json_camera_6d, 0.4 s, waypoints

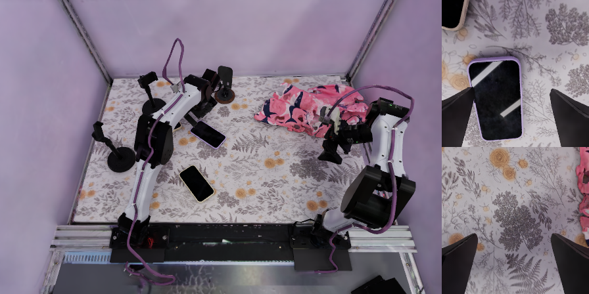R 340 -3 879, -63 11 77, 39 -81 44, 86. L -86 -127 1097, -25 13 96, 66 -70 27, 86. Camera 955, -3 -50 -87
{"right": {"position": [0.340, -0.003, 0.879], "rotation": [-0.674, -0.575, -0.464, 0.390, -0.810, 0.438], "gripper": 0.086}, "left": {"position": [-0.086, -0.127, 1.097], "rotation": [-0.709, -0.700, -0.090, 0.658, -0.702, 0.273], "gripper": 0.086}}

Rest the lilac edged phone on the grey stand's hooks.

{"right": {"position": [0.340, -0.003, 0.879], "rotation": [-0.674, -0.576, -0.464, 0.389, -0.810, 0.439], "gripper": 0.086}, "left": {"position": [-0.097, -0.101, 1.109], "rotation": [-0.727, -0.683, -0.061, 0.619, -0.692, 0.371], "gripper": 0.086}}
